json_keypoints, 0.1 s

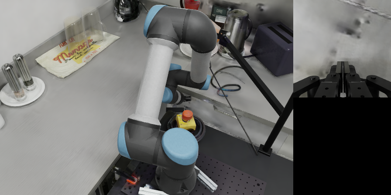R 543 197 -88, 73 -11 -68, -17 93 -34, 1. Camera -472 -156 981, 61 36 -71, 51 -86 0
{"arm": {"points": [456.0, 210.5, -6.8, 544.9, 187.2, -84.6, 541.3, 206.9, -91.8]}}

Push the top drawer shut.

{"arm": {"points": [456.0, 210.5, -6.8, 544.8, 187.7, -84.8, 541.3, 206.4, -91.7]}}
